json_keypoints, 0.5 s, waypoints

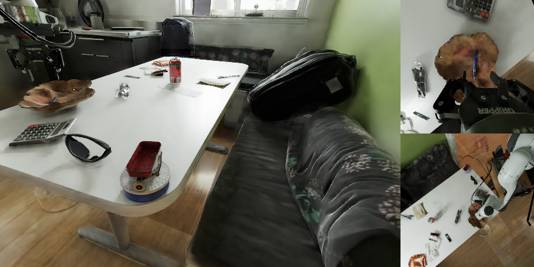R 431 357 110, -3 0 -100, -90 43 2, 72. Camera 263 -508 317, 66 55 -51, 65 -76 3
{"arm": {"points": [434.2, 357.5, 230.3, 472.6, 337.2, 109.3, 389.2, 377.0, 111.4]}}

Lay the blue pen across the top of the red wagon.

{"arm": {"points": [437.0, 367.4, 212.9, 478.5, 347.4, 93.0, 395.0, 386.1, 92.9]}}
